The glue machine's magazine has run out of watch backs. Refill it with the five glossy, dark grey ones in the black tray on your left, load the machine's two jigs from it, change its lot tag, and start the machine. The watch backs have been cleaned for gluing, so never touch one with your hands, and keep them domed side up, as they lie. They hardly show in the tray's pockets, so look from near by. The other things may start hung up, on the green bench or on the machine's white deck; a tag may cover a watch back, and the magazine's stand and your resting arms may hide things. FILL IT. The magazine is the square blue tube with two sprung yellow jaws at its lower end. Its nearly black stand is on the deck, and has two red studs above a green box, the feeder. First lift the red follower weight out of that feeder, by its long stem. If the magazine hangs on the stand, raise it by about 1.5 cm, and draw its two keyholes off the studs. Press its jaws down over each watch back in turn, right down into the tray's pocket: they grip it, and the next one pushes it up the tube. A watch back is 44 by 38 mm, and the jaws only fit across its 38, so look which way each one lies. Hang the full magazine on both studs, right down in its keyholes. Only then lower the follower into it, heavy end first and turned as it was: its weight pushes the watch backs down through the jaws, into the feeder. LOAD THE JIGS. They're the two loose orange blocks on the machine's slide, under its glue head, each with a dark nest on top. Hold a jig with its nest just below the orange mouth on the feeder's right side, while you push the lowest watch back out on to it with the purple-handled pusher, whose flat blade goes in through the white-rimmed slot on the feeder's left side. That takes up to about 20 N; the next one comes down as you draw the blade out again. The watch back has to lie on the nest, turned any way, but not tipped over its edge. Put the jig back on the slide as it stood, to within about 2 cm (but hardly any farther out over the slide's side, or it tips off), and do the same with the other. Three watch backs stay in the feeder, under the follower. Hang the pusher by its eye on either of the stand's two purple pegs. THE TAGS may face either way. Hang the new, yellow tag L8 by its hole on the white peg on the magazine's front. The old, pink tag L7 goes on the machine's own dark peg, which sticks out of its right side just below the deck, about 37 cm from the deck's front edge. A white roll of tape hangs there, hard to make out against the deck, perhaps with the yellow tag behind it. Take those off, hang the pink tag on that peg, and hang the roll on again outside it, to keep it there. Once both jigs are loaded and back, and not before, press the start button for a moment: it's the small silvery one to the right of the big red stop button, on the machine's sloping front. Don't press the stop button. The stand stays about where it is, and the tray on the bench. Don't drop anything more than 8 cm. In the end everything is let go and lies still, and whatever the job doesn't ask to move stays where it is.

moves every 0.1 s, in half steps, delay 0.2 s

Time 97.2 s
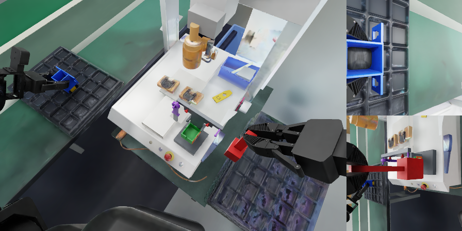C564 R541590284447573543438501421010e617563205 L382659372539570560584500446050e395557289

L497514485494500499490
L497514485
L495514486
L497516485
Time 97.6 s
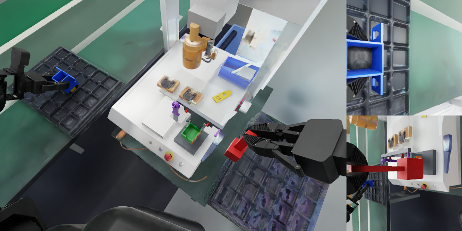C564 R541590284447573543438501421010e617563205 L382660371539570560584500446050e395557289

L496518483
L496520481493498500490
L496520481493498500490
L496518481493498500490
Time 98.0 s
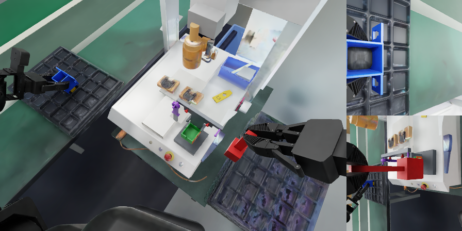C564 R541590284447573543438501421010e617563205 L382660371539570560584499446050e395557289

L498512487496498501490
L497508492497500500490
L499508491
L499508491
